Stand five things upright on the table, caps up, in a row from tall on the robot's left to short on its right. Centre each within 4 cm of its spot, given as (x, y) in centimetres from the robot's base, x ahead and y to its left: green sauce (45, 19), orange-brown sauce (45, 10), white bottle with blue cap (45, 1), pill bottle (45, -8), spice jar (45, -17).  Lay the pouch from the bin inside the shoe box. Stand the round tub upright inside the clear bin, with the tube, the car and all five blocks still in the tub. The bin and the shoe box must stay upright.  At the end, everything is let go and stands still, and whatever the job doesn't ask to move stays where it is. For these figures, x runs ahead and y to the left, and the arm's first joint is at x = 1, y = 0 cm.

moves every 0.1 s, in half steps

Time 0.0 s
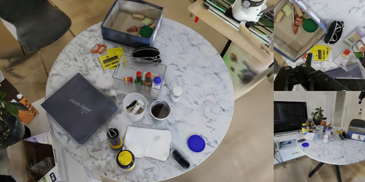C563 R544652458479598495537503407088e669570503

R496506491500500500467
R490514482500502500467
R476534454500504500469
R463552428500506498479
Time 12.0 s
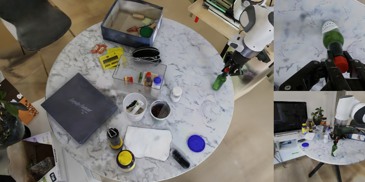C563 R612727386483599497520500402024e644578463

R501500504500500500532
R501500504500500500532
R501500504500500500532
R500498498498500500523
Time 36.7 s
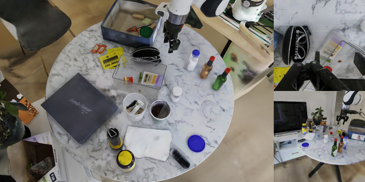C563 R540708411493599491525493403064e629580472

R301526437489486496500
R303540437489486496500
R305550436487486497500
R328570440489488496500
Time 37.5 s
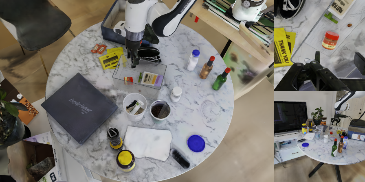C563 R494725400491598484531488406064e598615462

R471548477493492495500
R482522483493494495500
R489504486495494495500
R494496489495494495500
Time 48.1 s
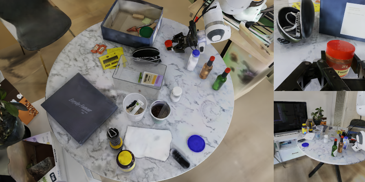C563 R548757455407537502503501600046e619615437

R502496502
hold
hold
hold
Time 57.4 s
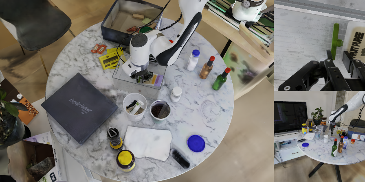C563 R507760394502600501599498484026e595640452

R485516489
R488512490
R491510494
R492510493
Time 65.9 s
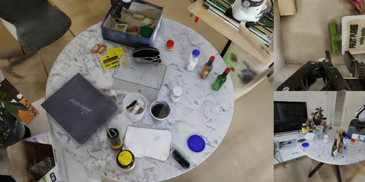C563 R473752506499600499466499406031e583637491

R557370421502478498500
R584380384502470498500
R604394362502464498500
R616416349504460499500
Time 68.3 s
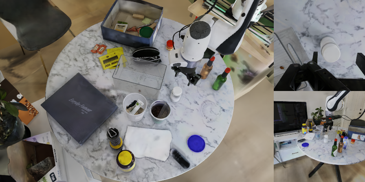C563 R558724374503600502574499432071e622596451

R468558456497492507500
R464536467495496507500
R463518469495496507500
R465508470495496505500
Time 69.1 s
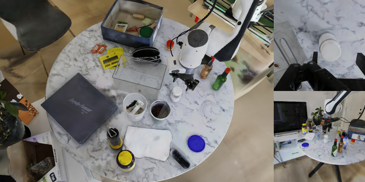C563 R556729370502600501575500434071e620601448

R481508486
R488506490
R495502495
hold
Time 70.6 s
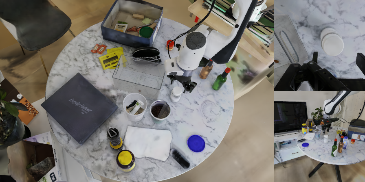C563 R553730368500600500576500434071e618603446

R505498505
R505500505
R503500504
hold
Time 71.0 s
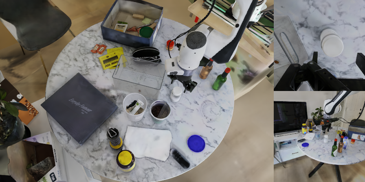C563 R553730369500600500576500434071e618603447

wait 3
R502512500
R502524500
R502548500
R501570496
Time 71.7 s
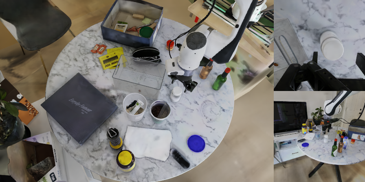C563 R554732370501600501576500435071e618603446

R496578493
R494580491
R492562489
R489546486
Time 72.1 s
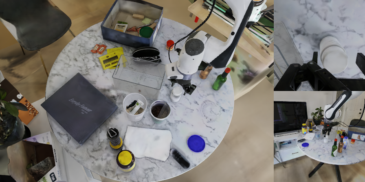C563 R556742371501600501576500435071e616607444

R487528484
R486518482
R484512483
R484512483
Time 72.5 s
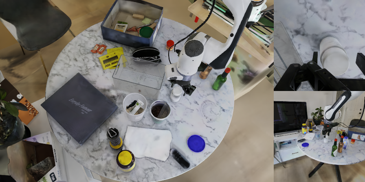C563 R556743371501600501576500435071e616608444

R487512486
R492512489
R495508495
R498502498
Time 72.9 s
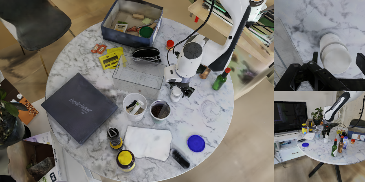C563 R554745369500600500576500435071e615611443

R498498500500500500460
R498496502500500500460
R501496504500500500460
R501498504500500500460
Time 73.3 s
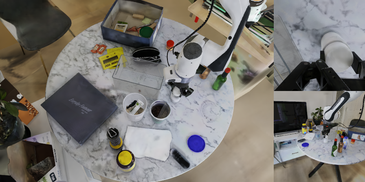C563 R553745368500600500576500435048e615611443

R505488505500500500460
R505476505500500500460
R507440513500496500460
R509406523500494500460
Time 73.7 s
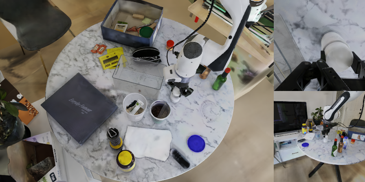C563 R552742367499600499576500435047e616609444

R519370559502482500490
R531350602504468497490
R545350646503454495490
R555358676503446495490
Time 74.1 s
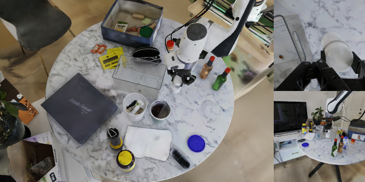C563 R552724376498600499584501446047e621596452

R565376695503440495490
R573392703503436495490
R580410706503432495490
R582424706501430496490
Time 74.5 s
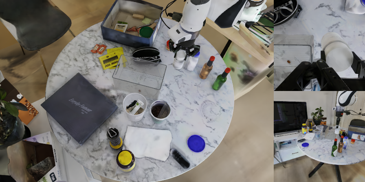C563 R555711400498600501595502470047e629582467

R581456692499434496490
R578482678497438496490
R566530648496446499490
R556566621494454499490
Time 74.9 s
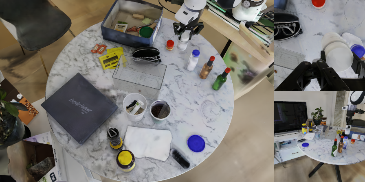C563 R563710428500600502600500503047e640574479

R544604583494468499490
R532628555496478499490
R520628528496486501490
R511622512496490499490
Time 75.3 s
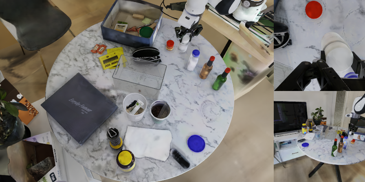C563 R568727437500600501599500514047e634577477

R503598505498494498490
R498578502
R494554499
R489540498
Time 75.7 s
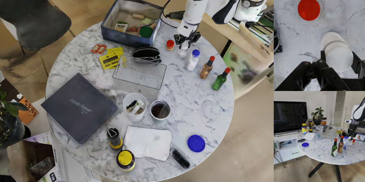C563 R569740438501600501599499515047e625582472

R489528498
R490522500
R490514500
R492510502
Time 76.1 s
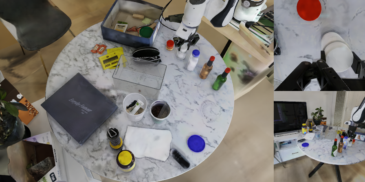C563 R569744437501600501599499514047e622585470

R492506502
R494504501
R495502503
R495502503
R495502503
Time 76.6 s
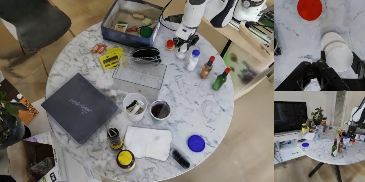C563 R568744437501600501599499514047e621585470

R495502503
R496502503
R498502502
hold
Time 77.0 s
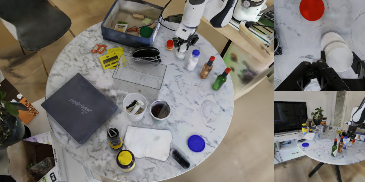C563 R568745437500600500599500516047e621585470

hold
hold
R502502500498500500520
R502502500500500500520
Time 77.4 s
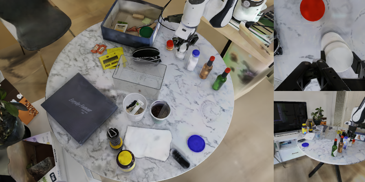C563 R567745437500600500599500516047e621585470

R502502500500500500520
R502500500500500500513
R500484498
R499470496
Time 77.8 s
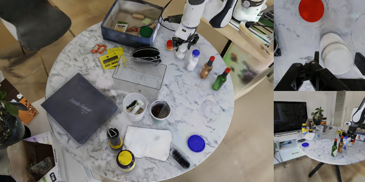C563 R568746438500600500599500516066e621586470

R500444498
R502422500
R501414494500504500500
R498412488498508498500
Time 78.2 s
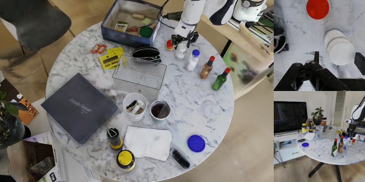C563 R565739436499600499599501516066e624583472

R477422460494522499500
R456432436490534500500
R425442403486550503500
R405454379482562504500
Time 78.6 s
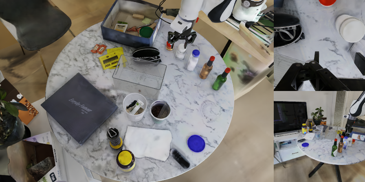C563 R556729427495600492600505499066e627581473

R392466363480570502466
R386480354480574500466
R381490351480576500468
R375496352478576501479
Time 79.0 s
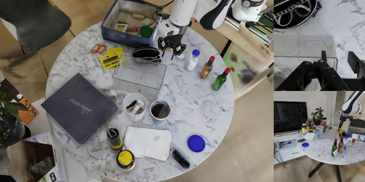C563 R541723409488598484594506467044e622586468

R371500353478578503489
R369500352478578504500
R367502350478576504500
R367502350479574506500
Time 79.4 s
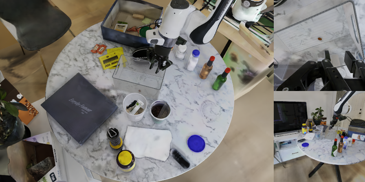C563 R521722386477595478571501430033e616598455

R375504361481568506500
R386504373483562506500
R406506393486550503500
R420504408490542502500
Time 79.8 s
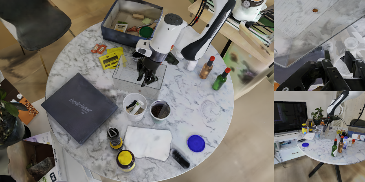C563 R505721369467591477548495412033e612612444

R441504433494530501500
R457502450496522501500
R475502466500514498500
R488500480502510498500
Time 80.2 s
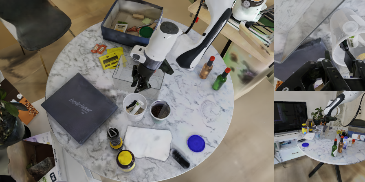C563 R499722362463590477539493408033e611621440

R496498489502506498500
R500498492504506497500
R503498495504504497500
R505498495504504497500
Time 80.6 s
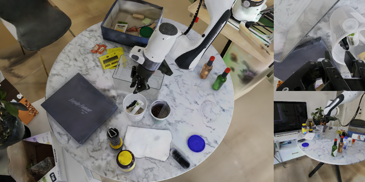C563 R498722361463590478538493408033e610623440

R505498497
R504500497
hold
hold
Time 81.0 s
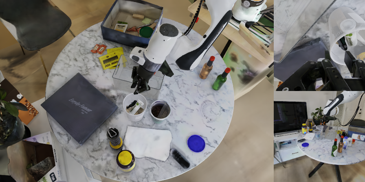C563 R499722360464591479537493407033e611623439

hold
hold
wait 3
R496508499
R491518496
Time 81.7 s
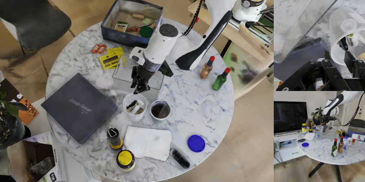C563 R499722361464591479537493407033e611624439

R484540491
R475558487
R470562486
R470560484
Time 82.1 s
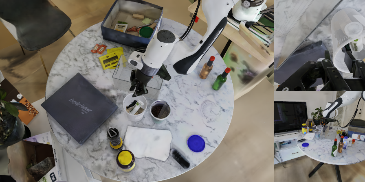C563 R497728360464591480537494407033e609629438

R474544485
R479528486
R485514487
R490504490
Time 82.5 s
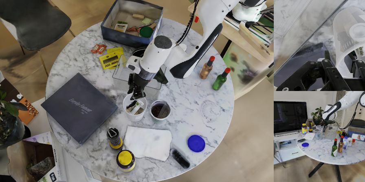C563 R494734359463591480537495407033e607637438

R494500493
R497498495
hold
hold
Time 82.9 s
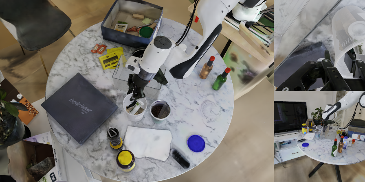C563 R494734358463591480537494407033e607638438

hold
hold
R500502500500500500468
R500502500500500500468
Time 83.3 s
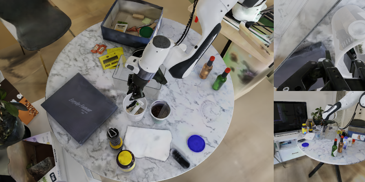C563 R493734358464591479536493407026e606638438

R500500500500500500470
R500500500500500500480
R500500500500500500490
hold
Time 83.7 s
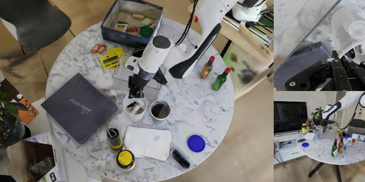C563 R494734358464591479537493407005e606638438

R500486500
R500474500
R500434502
R500398502
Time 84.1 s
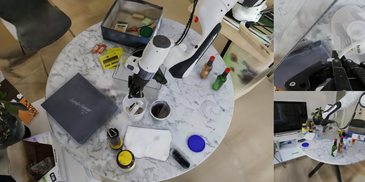C563 R493732357464591479537493407005e606637439

R501350514500498500496
R504316530502494498496
R507312572502484498496
R513320610504472497496
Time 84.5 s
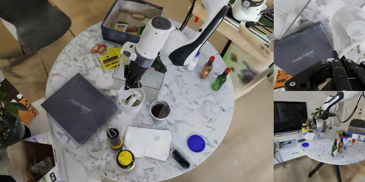C563 R490711358462590477539493408005e607627441

R520346647503462495496
R528370666503454493496
R537404668501452494496
R542428661499450494496
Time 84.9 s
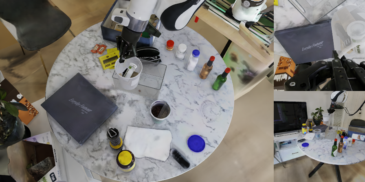C563 R485688383468591472558495419005e607606456

R546474633499456494496
R546510611497462496496
R543568577498470498496
R539610551498478498496
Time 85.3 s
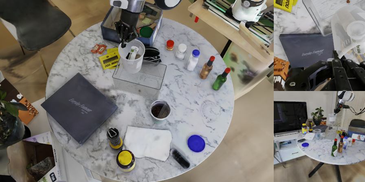C563 R487689399476591468571494429005e607599467

R530642526496486501496
R520660510496494503496
R511650502495498505496
R504632499495500505496
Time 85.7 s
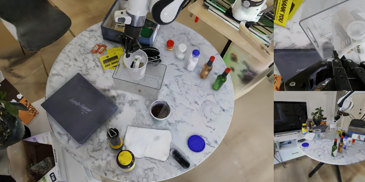C563 R491712402479592466574492434005e602605467

R500600500495500505496
R496574501497500505496
R492548500497500507496
R489532498495500507496
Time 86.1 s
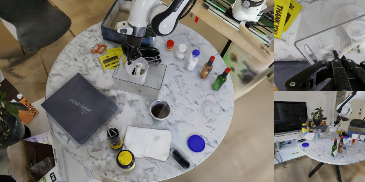C563 R492729403480592467575492434005e597612465

R487522497495502507496
R489516498495502505496
R490512500495502505496
R490508500497500505496
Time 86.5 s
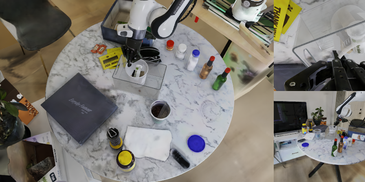C563 R492732402480592466575492434005e596615465

R490504500497500507496
R490502500497500507496
R492498500497502507496
R492498500497502505496
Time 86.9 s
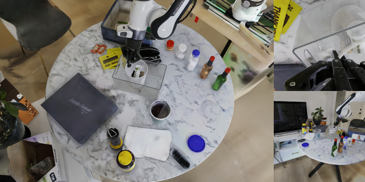C563 R491733402479592466575492434005e596615465

R494498501497502505496
R494498501497502505496
R494498501
hold
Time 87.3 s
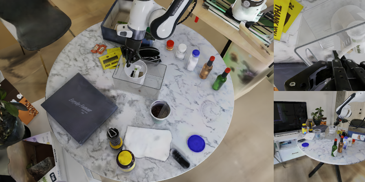C563 R490733402478591465574493433005e596616465

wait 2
R504500501
R504500501
R504500501
R504500501
R504500501
R505500503
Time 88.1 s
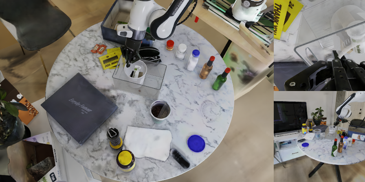C563 R490733402477591465574493433005e596616465

R503500504
R503498504
R503498504
R503498504
R503498504
R503498504
R503498504
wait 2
R500498500500500500526
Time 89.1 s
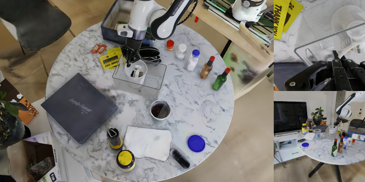C563 R491733402477591465574493433006e596615465

R500500500500500500526
R500500498500500500524
R500502500500500500515
R502492500500500500505
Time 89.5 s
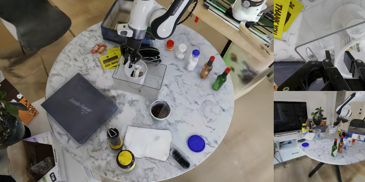C563 R490732402477591465574493433031e596615465

R502482500
R502448500
R502420500
R518388508
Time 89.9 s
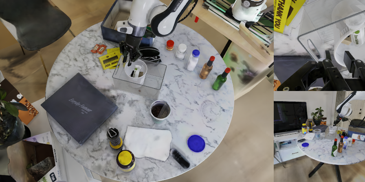C563 R489727402475590464575494434030e597613465

R534368515
R562376532503500493500
R585392544503500493500
R594424548505500493500
